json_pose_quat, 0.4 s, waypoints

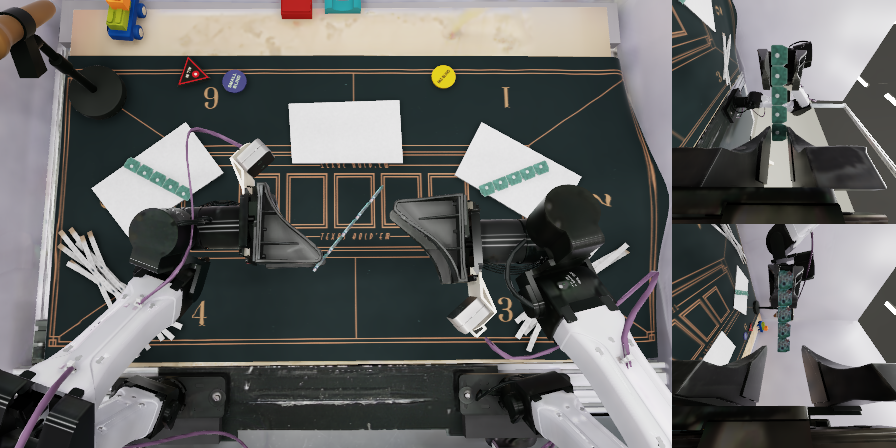R 285 -76 264, -1 100 -7, 5 7 100, 57. L 243 41 260, 2 -100 5, 6 6 100, 23. Camera 209 17 813, 12 -1 -99, -1 -100 1
{"right": {"position": [0.285, -0.076, 0.264], "rotation": [0.022, -0.015, -0.730, -0.683], "gripper": 0.057}, "left": {"position": [0.243, 0.041, 0.260], "rotation": [0.726, 0.687, 0.029, -0.017], "gripper": 0.023}}

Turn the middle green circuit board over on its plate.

{"right": {"position": [0.292, -0.057, 0.266], "rotation": [0.016, -0.022, -0.730, -0.683]}, "left": {"rotation": [0.726, 0.687, 0.029, -0.016], "gripper": 0.016}}
